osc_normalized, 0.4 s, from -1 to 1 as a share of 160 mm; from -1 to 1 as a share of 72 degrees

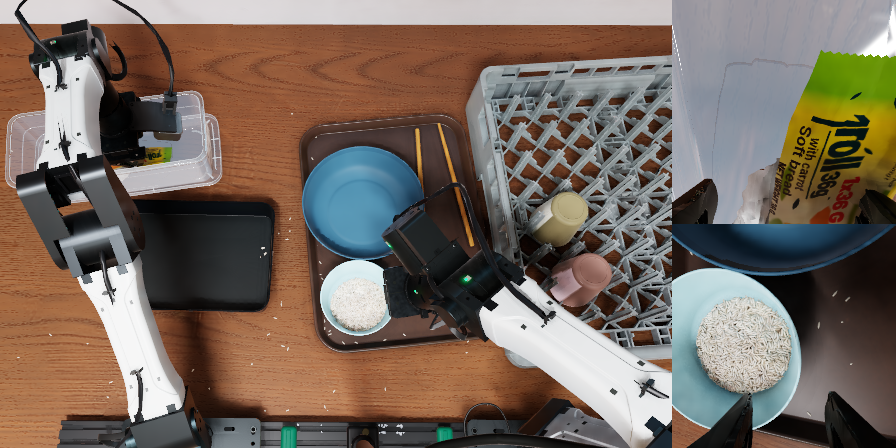R 215 -55 101, 20 24 -95, 20 -96 -20, 33. L 469 385 54, -2 -1 -100, -98 -17 2, 60. Camera 26 39 914, 34 0 -94, 0 -100 0

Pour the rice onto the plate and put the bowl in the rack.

[0.051, 0.053, -0.219, -0.004, -0.001, 0.004, 0.30, 0.022, 0.004, 0.148, 0.013, -0.029, -0.002, -0.35]
